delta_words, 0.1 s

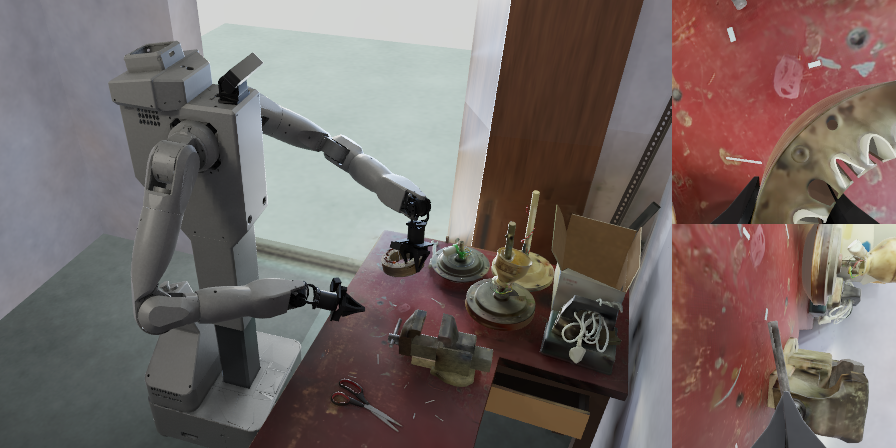R 81 1290 1406, 96 28 -2, 28 -96 0, 0. L 261 1247 1560, -4 93 -37, -68 24 70, 34. Base. Camera 1365, 0 56 83, 100 0 0

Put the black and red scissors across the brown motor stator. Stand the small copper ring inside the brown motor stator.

R right 0 tipaway 0 L down 5 away 4 tipleft 1 close 34
